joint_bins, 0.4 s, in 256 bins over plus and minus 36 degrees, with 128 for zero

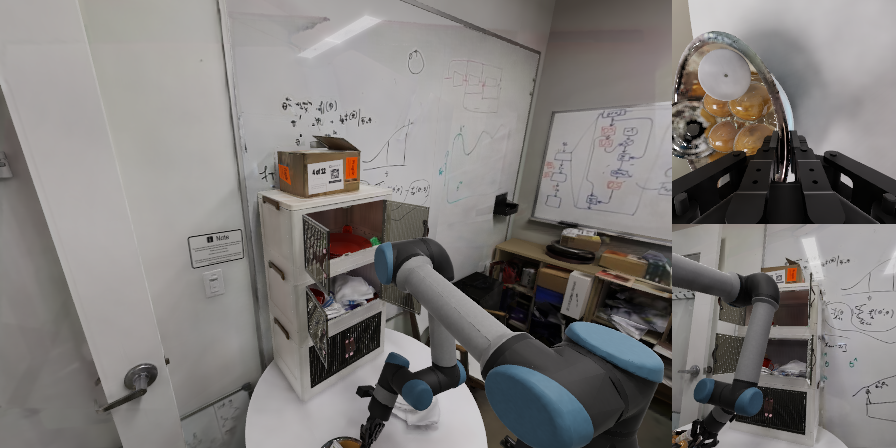R joints -191 -6 111 -176 -57 -30, 399 197 70, -15 59 -79, 19 -77 -61, 9. Camera -73 581 1016, 82 -49 -30, -52 -85 -1

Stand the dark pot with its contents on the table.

126 125 130 130 128 126 189
